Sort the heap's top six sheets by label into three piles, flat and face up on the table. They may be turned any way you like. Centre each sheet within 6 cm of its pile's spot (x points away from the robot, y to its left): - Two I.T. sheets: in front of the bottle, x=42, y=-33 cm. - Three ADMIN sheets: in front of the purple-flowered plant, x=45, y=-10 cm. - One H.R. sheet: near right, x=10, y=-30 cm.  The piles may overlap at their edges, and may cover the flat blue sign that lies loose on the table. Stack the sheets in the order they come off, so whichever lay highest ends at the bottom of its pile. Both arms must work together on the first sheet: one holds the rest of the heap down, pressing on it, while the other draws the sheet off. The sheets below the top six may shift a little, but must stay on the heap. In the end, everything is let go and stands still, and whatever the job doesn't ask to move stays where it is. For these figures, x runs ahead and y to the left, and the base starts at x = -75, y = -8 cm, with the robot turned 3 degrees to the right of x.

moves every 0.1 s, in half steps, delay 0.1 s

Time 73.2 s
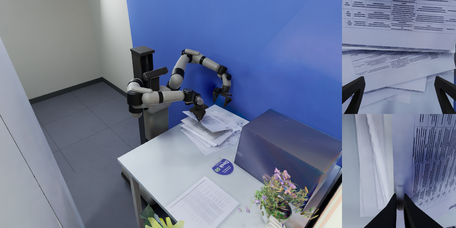C534 R543704530511599507578487562008e452643499 L582704578468590471434501575086e528639647

R496568492490496515493
R497562495491496514493
R499558492490498510493
R497546495494498508493
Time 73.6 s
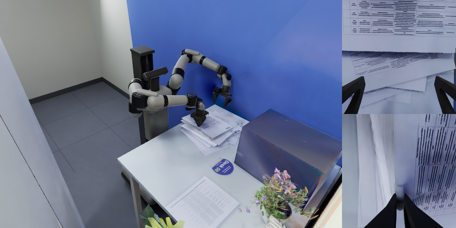C534 R542718529501600501576498565008e458646498 L582704578468590471434501575086e528639647

R497520497496500505531
R501506493497502503531
R501504493497502500525
R501504493497500500505
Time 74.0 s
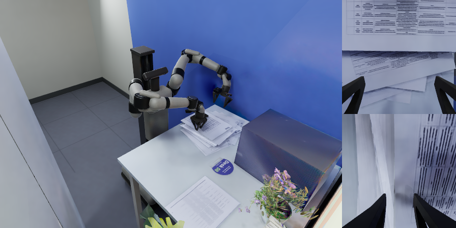C534 R542719529501600500576499565038e460647498 L582704578468590471434501575086e528639647

R501502493
R501502496
R501502496
R500480497
